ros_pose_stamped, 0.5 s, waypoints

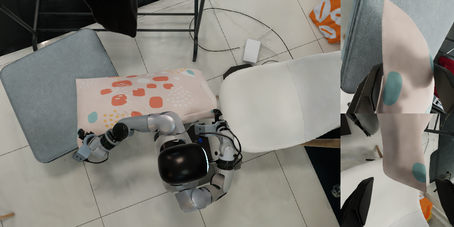R 195 145 652, 1 54 -84, 12 83 54, 77. L -393 204 587, -44 46 -78, -52 58 63, 61. Camera -34 14 1878, 3 16 -99, 98 -21 0
right_pose: {position: {x: 0.1951, y: 0.1454, z: 0.6525}, orientation: {x: -0.057, y: -0.958, z: -0.282, w: 0.010}}
right_gripper: {position: 0.0767}
left_pose: {position: {x: -0.3932, y: 0.2039, z: 0.5869}, orientation: {x: 0.338, y: -0.880, z: -0.308, w: 0.129}}
left_gripper: {position: 0.0606}

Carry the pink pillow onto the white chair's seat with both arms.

right_pose: {position: {x: 0.1947, y: 0.1755, z: 0.6034}, orientation: {x: -0.057, y: -0.959, z: -0.276, w: -0.007}}
right_gripper: {position: 0.0780}
left_pose: {position: {x: -0.3932, y: 0.2040, z: 0.5869}, orientation: {x: 0.338, y: -0.880, z: -0.308, w: 0.129}}
left_gripper: {position: 0.0505}
